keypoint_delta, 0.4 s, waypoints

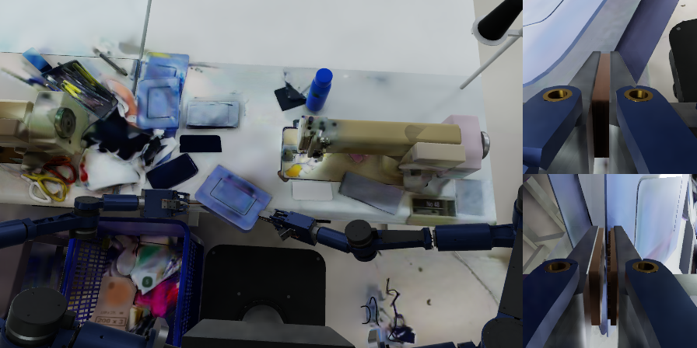R 11 1135 175, -78 52 35, -32 -81 50, 2. L -189 1153 216, 84 54 10, -5 26 -96, 0. Camera 1174, 0 97 26, 100 0 0

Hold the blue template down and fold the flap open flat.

R484499485530531513500476531 L500500500
